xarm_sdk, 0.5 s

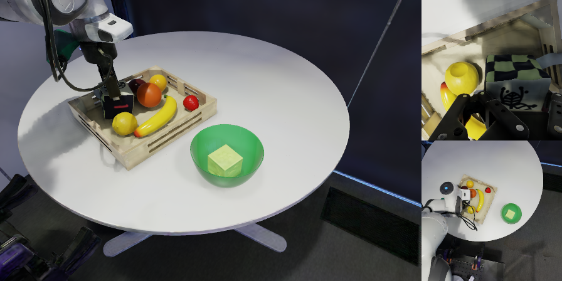R 577 79 61, 1 0 -100, 53 85 1, 73. Camera 246 -438 444, 60 38 -70, 54 -84 1
arm.set_servo_cartesian([577.3, 79.0, 60.8, 179.7, 0.5, 148.3])
arm.set_gripper_position(702)

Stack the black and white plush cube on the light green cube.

arm.set_servo_cartesian([564.5, 32.2, 165.8, 179.7, 0.1, 148.5])
arm.set_gripper_position(320)
